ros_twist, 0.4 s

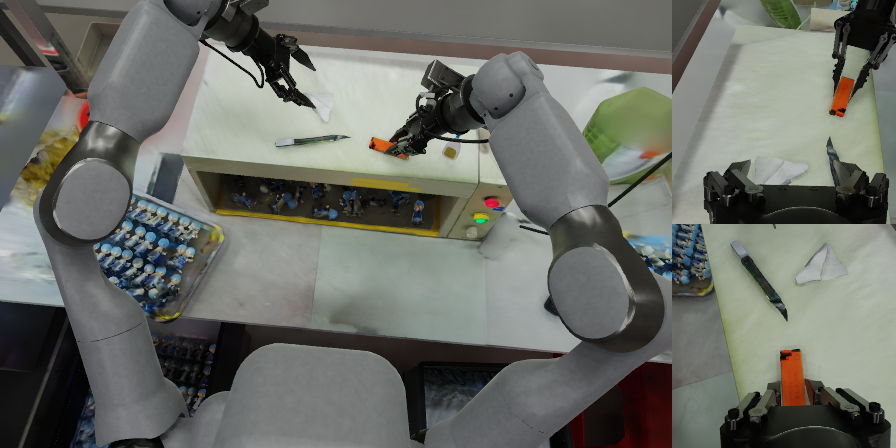R 578 -118 289, 14 49 -86, 96 -28 0, 25. L 652 41 359, 7 -61 -79, -99 -11 0, 87. Camera 51 -46 1124, 39 2 -92, 9 -100 1

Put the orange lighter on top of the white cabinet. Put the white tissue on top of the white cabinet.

right_twist: {linear: {x: -0.005, y: -0.010, z: 0.042}, angular: {x: 0.00, y: 0.00, z: 0.00}}
right_gripper: {position: 0.050}
left_twist: {linear: {x: 0.000, y: 0.000, z: 0.000}, angular: {x: 0.00, y: 0.00, z: 0.00}}
left_gripper: {position: 0.088}
